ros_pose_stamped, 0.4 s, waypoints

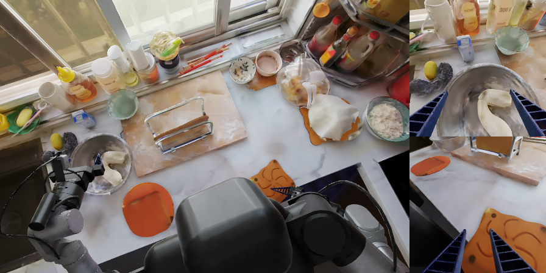R 57 -248 63, 63 61 -48, 66 -75 -7, 40. L 435 323 164, 77 -22 -60, -25 -97 2, 103. Camera 132 -9 1065, 22 -10 -97, -39 -92 0
right_pose: {position: {x: 0.0569, y: -0.2481, z: 0.0634}, orientation: {x: -0.810, y: -0.289, z: -0.466, w: 0.210}}
right_gripper: {position: 0.0404}
left_pose: {position: {x: 0.4349, y: 0.3233, z: 0.1638}, orientation: {x: 0.888, y: -0.109, z: 0.442, w: 0.068}}
left_gripper: {position: 0.1034}

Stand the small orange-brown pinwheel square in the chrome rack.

right_pose: {position: {x: 0.0234, y: -0.2494, z: 0.0559}, orientation: {x: -0.810, y: 0.114, z: -0.481, w: 0.315}}
right_gripper: {position: 0.0400}
